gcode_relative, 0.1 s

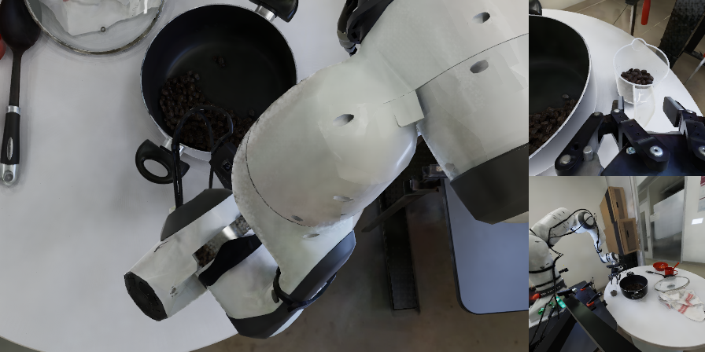R 401 53 78, -59 -49 -65, -64 77 0, 56. Camera 459 232 1080, -2 -18 -98, -100 9 0

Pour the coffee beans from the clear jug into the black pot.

G91 G1 X0.0 Y0.0 Z0.0 A0.0 B0.0 C0.0 S52.2
